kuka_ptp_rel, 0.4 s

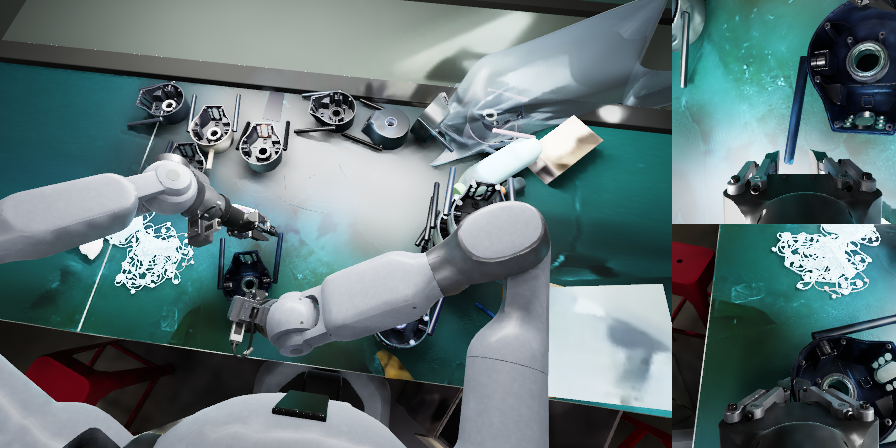R joints -156 -83 92 117 94 -26 30, 242 214 46, 13 59 -80, 99 -9 9, 6. L joints 131 32 -73 -103 13 -33 26, 417 164 70, 2 -47 -88, -25 85 -46, 35. Camera 187 -30 867, 34 4 -94, 13 -99 0

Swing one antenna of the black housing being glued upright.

R: GRIP(0.0)
L: PTP_REL {A1 5.11, A2 3.43, A3 -0.61, A4 1.40, A5 2.47, A6 3.85, A7 -4.04}
L: GRIP(32.0)
